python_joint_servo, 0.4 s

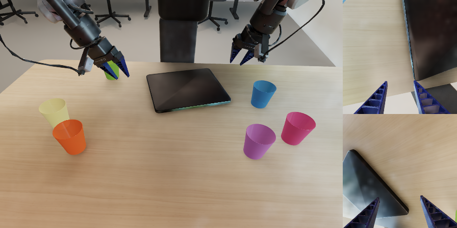R joints -27 -62 27 -97 -90 73 -45, 318 -222 85, 2 46 -89, -40 -81 -43, 66. L joints -31 78 -42 -122 87 72 39, 222 220 108, -14 -28 -95, 11 -96 26, 43. Camera 979 -6 497, -74 -3 -67, -5 100 1
right.servo_j([-0.463, -1.088, 0.479, -1.700, -1.573, 1.270, -0.786])
right.gripper.move(0.066)
left.servo_j([-0.536, 1.359, -0.732, -2.131, 1.524, 1.255, 0.677])
left.gripper.move(0.043)

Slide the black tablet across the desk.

right.servo_j([-0.404, -1.020, 0.450, -1.626, -1.555, 1.221, -0.907])
right.gripper.move(0.060)
left.servo_j([-0.374, 1.201, -0.830, -1.984, 1.608, 1.160, 0.823])
left.gripper.move(0.000)
